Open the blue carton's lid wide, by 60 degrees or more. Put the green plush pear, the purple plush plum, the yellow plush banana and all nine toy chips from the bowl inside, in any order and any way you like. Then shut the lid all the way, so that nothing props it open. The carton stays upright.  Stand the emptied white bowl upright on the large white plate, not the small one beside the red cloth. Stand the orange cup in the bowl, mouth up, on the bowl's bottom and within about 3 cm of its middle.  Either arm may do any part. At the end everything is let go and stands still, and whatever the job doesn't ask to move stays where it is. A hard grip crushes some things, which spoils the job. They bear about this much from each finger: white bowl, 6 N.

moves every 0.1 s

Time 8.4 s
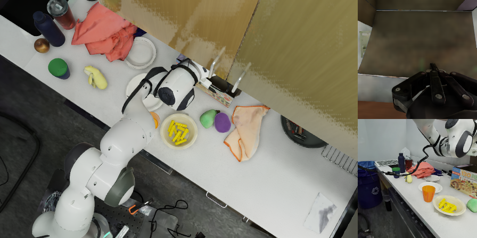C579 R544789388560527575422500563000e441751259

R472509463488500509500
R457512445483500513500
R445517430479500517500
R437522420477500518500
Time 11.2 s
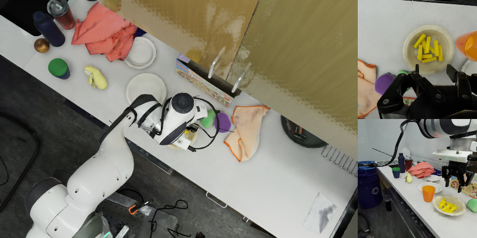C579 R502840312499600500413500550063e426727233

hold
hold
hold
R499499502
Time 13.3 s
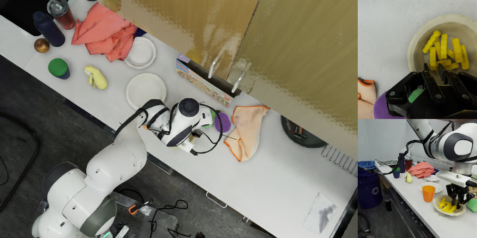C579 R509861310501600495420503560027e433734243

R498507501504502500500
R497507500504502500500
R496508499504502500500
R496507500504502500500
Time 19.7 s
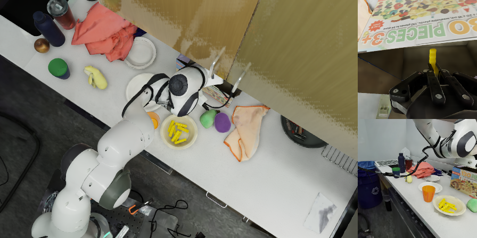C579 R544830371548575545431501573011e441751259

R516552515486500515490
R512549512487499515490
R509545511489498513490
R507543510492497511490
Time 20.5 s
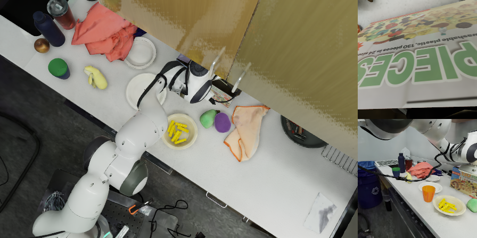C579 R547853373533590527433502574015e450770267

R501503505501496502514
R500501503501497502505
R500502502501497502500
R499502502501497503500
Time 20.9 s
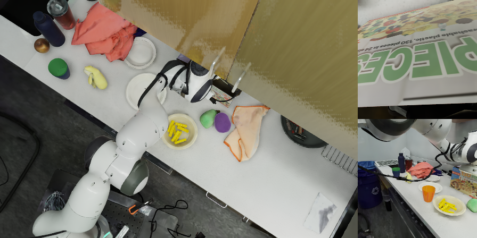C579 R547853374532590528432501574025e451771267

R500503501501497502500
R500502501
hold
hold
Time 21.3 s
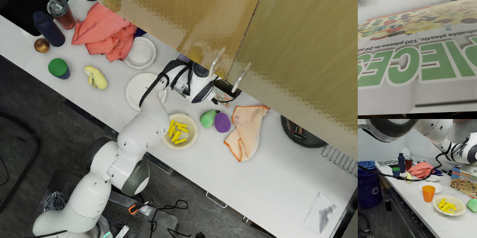C579 R548853374530591529431500572025e452772267

hold
hold
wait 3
R500488499502500498500
R500477499504500496500
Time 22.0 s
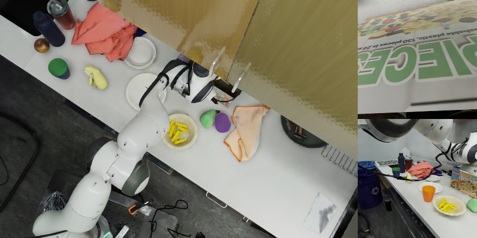C579 R548852375531590530431499572025e451771267

R500458498509500490500
R497444494513500486500
R490436486516501483500
R483433477517501481500
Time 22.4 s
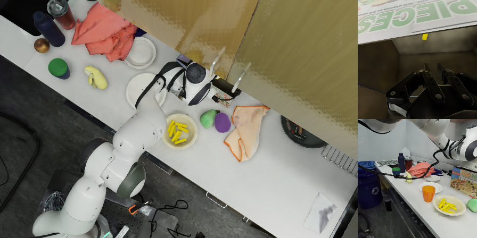C579 R551837379543579544430499571025e448763264

R468438456512501485500
R454444438507501491500
R440463419501502499500
R431477406497502504500
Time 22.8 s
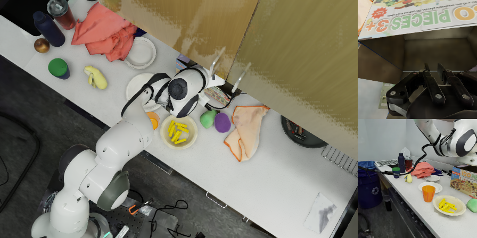C579 R544821368552569550430501571025e438746256

R425496399491500510500
R423509398487499514500
R428520405482497518537
R434525414478495520537
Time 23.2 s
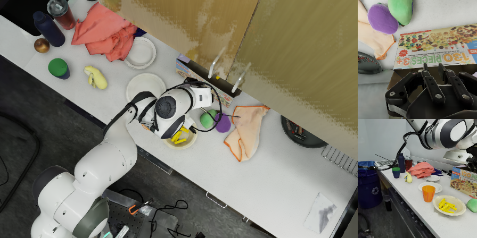C579 R526824343541582540430500571033e428731240

R443526426476493520534
R451527435476492521524
R457527443477493521516
R462527448478493520507
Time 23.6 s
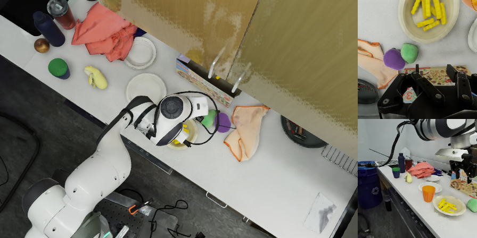C579 R512833325519596519424502566062e424727232

R469522457481494517500
R476518465484495515500
R484513475488497511500
R490510483491498508500
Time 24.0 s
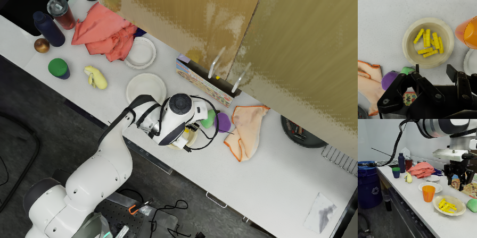C579 R504838314503600503421500561062e425727232

R496506491495500505500
R499504495497500502500
R500501497
R500500497
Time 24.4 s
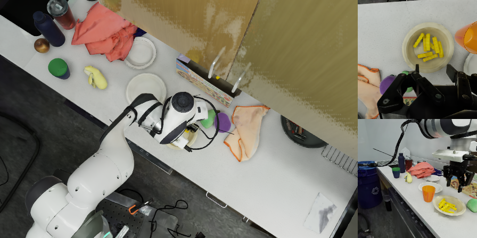C579 R503840313500600501420500560062e426728234

R501500497
R501500497
R501500497
R501500498
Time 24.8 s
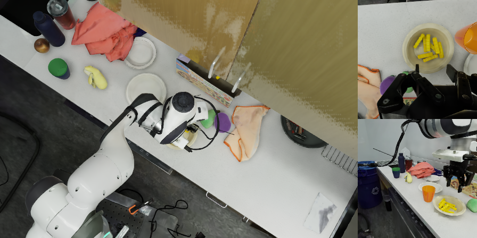C579 R503840313500600500420500560062e426728234

hold
hold
hold
R501509499500499500460
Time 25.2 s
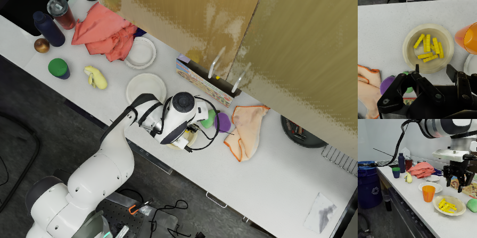C579 R503840313500600500420500561060e426728234

R501517498500498500460
R496531492500495500463
R491542486501493499472
R489546486502493499482
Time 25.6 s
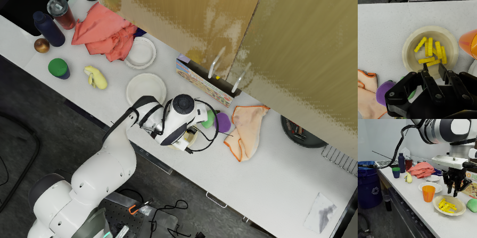C579 R502848310499600498418500557025e427729235

R489545487502494499491
R489536488502496499500
R490528490503498499500
R492516494503499499500
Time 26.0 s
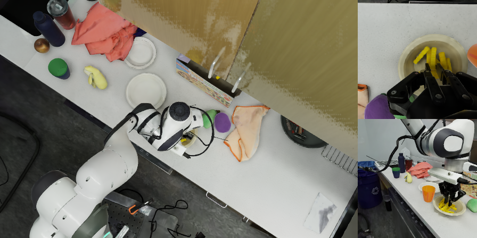C579 R499859306499600497416501554021e428730237

R495508497504499499500
R497502499504499499500
R498500500504500499500
R498500500504500499500
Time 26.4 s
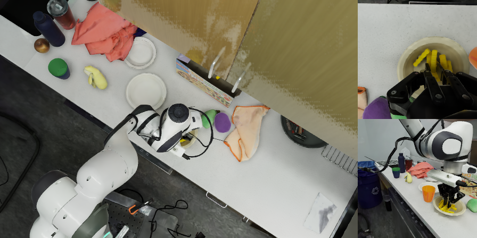C579 R499860306499600497416501554021e428730237

R497500500504500499500
R497499499
R497498498
R497496498
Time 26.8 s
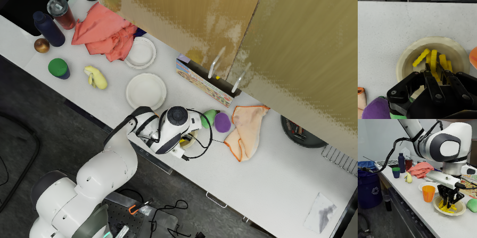C579 R499861306500600500416500554021e428730237

R498496499
R499498499
hold
hold
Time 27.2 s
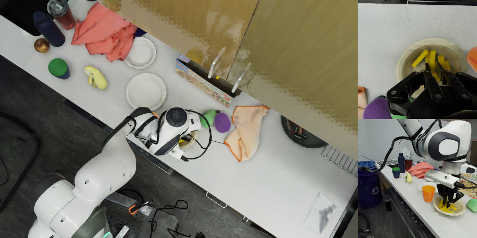C579 R498860306500600501416500554021e427729236

hold
R501501501
R501501501
R503504502
R504506504
R504509504
R504511503
R502512502
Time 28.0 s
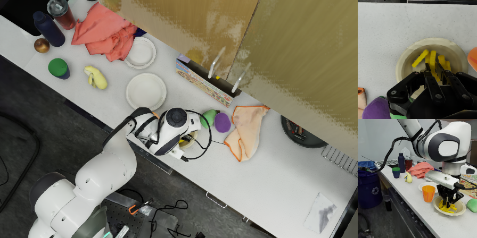C579 R498861306500600501416500554021e428729236

R501513500
R501510500
R501508501
R501505502
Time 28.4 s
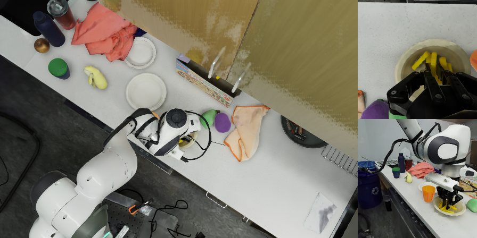C579 R498863306500600501416500554021e428730237

R501504502
R501504502499500500479
R501504502499500500479
R501504502499500500483
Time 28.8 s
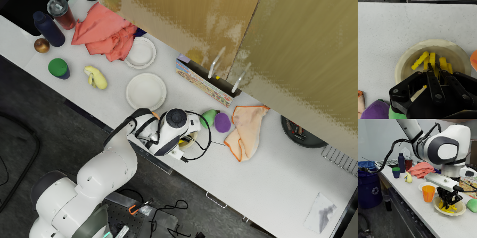C579 R498863305500600500416500554011e428730237

R502503502499500500489
R502503502499500500489
R502503502499500500489
R501503502
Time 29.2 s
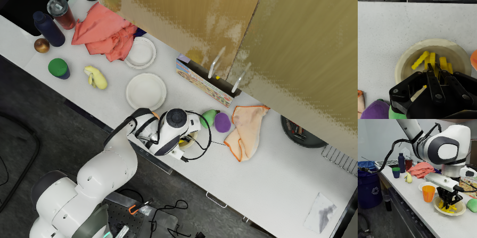C579 R498863306500600500416500554011e428730237

R501503502
R500503501
R500503501
R498494498
R496484496
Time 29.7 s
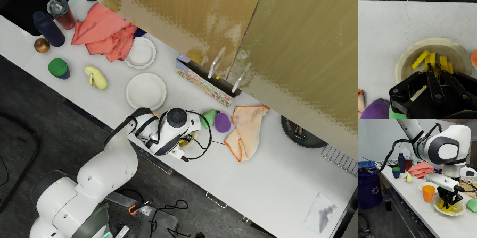C579 R498863306500600501416500554011e428730237

R496469497
R497453497
R498441497
R499435495
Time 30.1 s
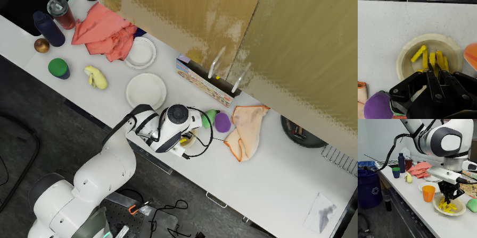C579 R499854308499600501415499553011e427729235

R498443493
R498455490
R498471489
R498482488
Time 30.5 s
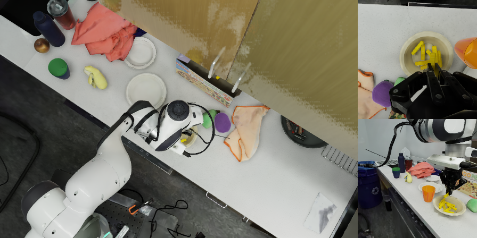C579 R499844309499600502415498553011e424726230

R498488488498502499490
R498489488498502499490
R499489489498502499490
R498489489498502499490
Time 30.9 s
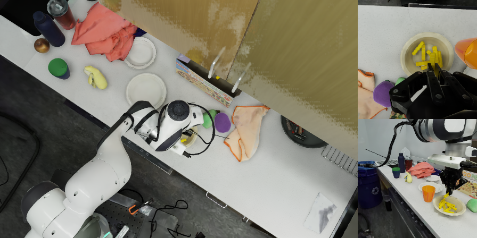C579 R499844308499600501415499553011e424726230

R498489490
R497491493
R496495496
R497499497
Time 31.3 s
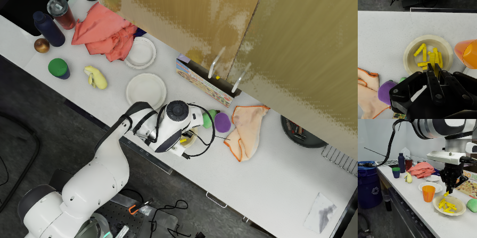C579 R499840306500600500416500554011e423725228

R498502498
R499503499
R501502501
R501501502
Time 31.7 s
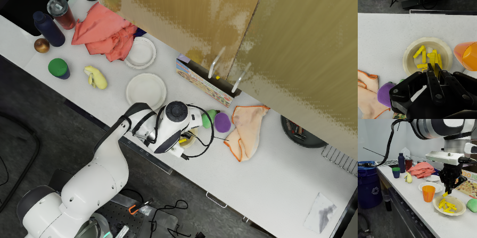C579 R498841306500600500416500554011e422725227

R502500502
R502500502
R502500502
R502500502
R502500502
R502500502
R506492508503501498490
R511484515506501495490
R519466527511503491490
R524451536516505488490
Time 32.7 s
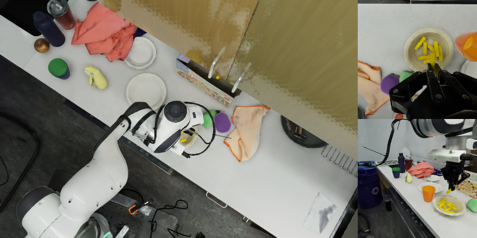C579 R502836311506600507417501556011e422725227

R528439543520507486490
R529434546521507484490
R530436547522507484490
R530441548522507484490
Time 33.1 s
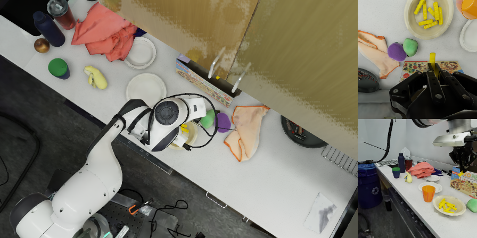C579 R512816325525593528421502562011e419724223

R531453548522507484490
R532463548521508484490
R532497548519507485490
R532528548517506487490
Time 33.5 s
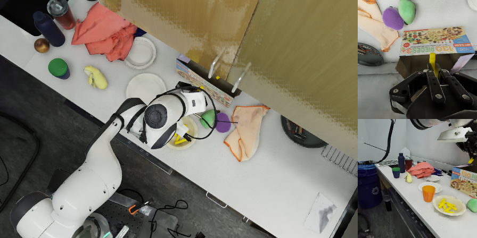C579 R521804339543578546426500568011e421725226

R540543557512504490490
R548546565508503493490
R556534574506502495490
R563522581506501496490
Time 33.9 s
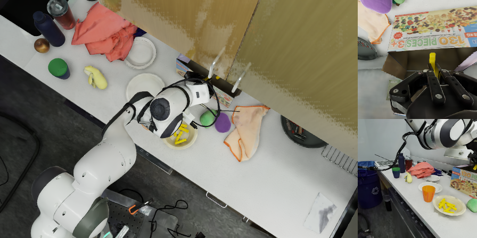C579 R531814355550570551428501569011e429733242

R559530572503501499490
R553543561499501502490
R539560543492501509490
R529568530487501514490
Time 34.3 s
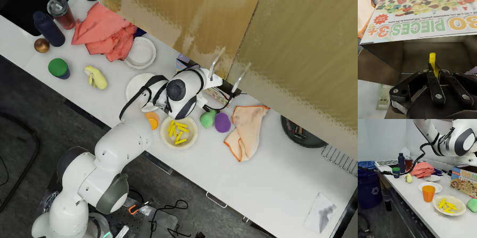C579 R543825370549572549428502570011e440747257

R520567520485501517490
R515563515484500519490
R512558512487500517490
R510555510489499514490
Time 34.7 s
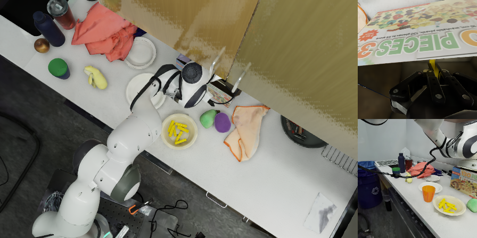C579 R545842372537586534429503571011e446760263

R509546509493499511490
R507538508496498509490
R505525506498498507514
R504516504500498505514
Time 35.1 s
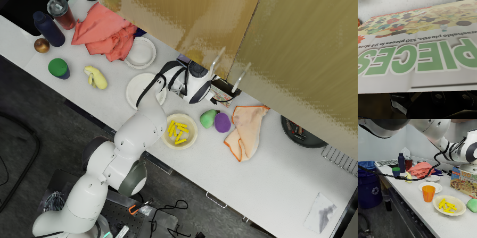C579 R547851374534590529430503571015e450768267

R502510502500498505514
R501509501500498505505
R500509500500498505500
R500510500500498505500
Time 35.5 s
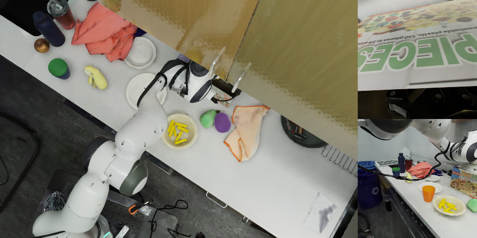C579 R547851374532590529429502571025e450770267

R501509499500498504500
R501507500
R500503501
R499501501
